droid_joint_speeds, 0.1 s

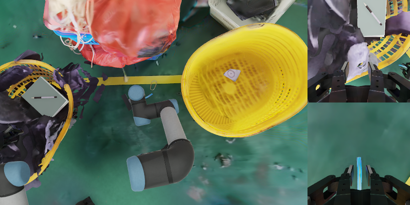R joints -201 -85 141 -145 -90 -106, 378 -306 27, -1 1 -100, 100 -9 -1, 24. L joints -203 -95 83 -85 -99 -39, 474 202 455, 5 -20 -98, 25 -95 20, 35. Camera 194 -284 1460, 9 -6 -99, -54 -84 0

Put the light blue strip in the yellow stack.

[-0.02, 0.00, 0.00, 0.00, 0.00, -0.02, 0.72, 0.00, 0.00, 0.00, 0.00, 0.00, 0.00, 0.59]
